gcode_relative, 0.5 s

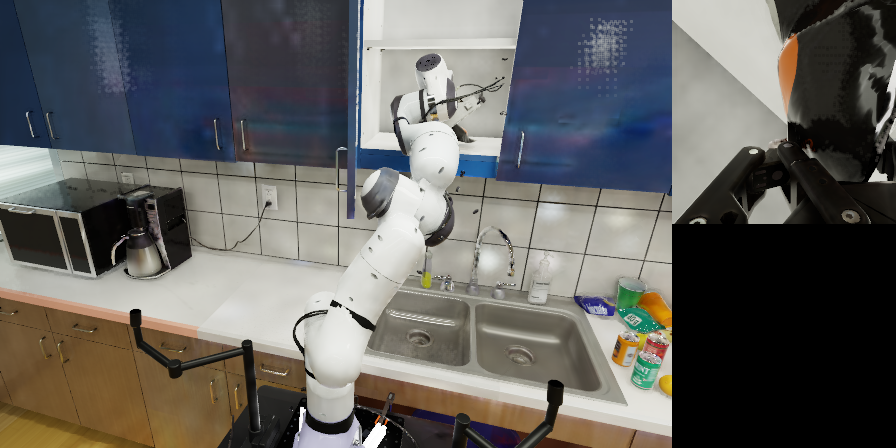R 762 -190 888, 77 -19 -61, -30 73 -61, 51. Camera -700 -216 1102, 89 26 -37, 28 -96 0

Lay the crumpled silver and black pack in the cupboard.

G91 G1 X6.3 Y-0.5 Z-7.8 A0.4 B0.0 C-0.4 S12.5
